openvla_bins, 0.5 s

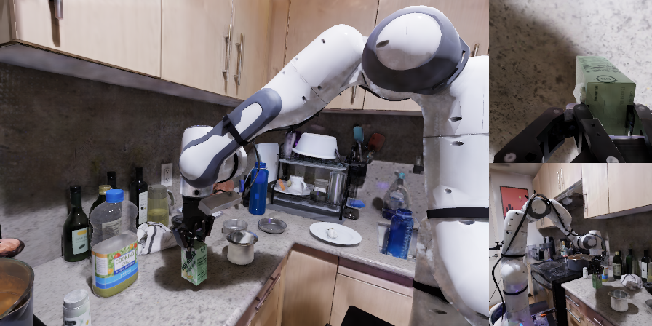R -141 247 664, -6 99 15, -55 10 -83, 35. Camera 470, 7 -99 -16

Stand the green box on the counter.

127 140 132 128 127 128 1
